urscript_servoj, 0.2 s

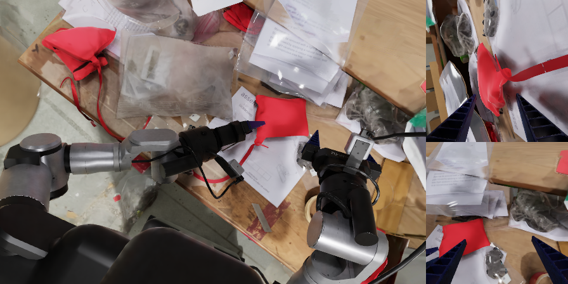R joints -10 -8 -7 -137 -15 86 -92, 438 -224 191, 80 12 -59, 14 -99 -1, 103. L joints -27 36 -57 -101 -9 23 133, 413 -39 56, 60 -66 -46, -31 33 -89, 64. Camera 198 -7 984, 14 6 -99, 41 -91 0
servoj([-0.1716, -0.1320, -0.1188, -2.3997, -0.2547, 1.5091, -1.6066]) # right
rq_move(0) # right
servoj([-0.4799, 0.6214, -0.9960, -1.7578, -0.1652, 0.4000, 2.3186]) # left
rq_move(97) # left

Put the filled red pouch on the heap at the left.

servoj([-0.5078, 0.5817, -1.0008, -1.6999, -0.1654, 0.3857, 2.3201]) # left
rq_move(98) # left
